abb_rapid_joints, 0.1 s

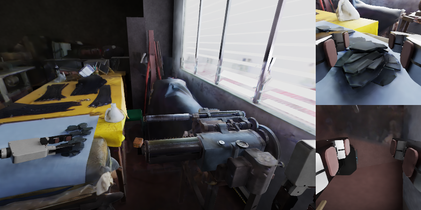R joints 3 34 27 -102 99 119 49, 363 -446 77, 0 0 -100, -5 -100 0, 101. L joints -130 -66 67 -63 -69 80 68, 811 512 47, 73 -62 -31, -66 -75 -6, 101. Torso joints 178. Base. Head 0 23. Camera 49 0 599, 92 0 -38, 0 -100 -1
T_ROB_R: MoveAbsJ [3.4,33.5,27.3,-102.3,99.4,118.6,49.5], vmax, fine, tool0;
T_ROB_R: g_MoveTo 101.0;
T_ROB_L: MoveAbsJ [-129.7,-66.5,66.9,-63.3,-69.2,80.1,68.5], vmax, fine, tool0;
T_ROB_L: g_MoveTo 101.1;
Set_torso [177.7];
Set_base [0.0,0.0,0.0];
Set_head [0.0,22.6];

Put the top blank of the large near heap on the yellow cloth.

T_ROB_L: MoveAbsJ [-129.6,-66.6,66.9,-63.7,-69.1,80.1,68.3], vmax, fine, tool0;
T_ROB_L: g_MoveTo 93.7;
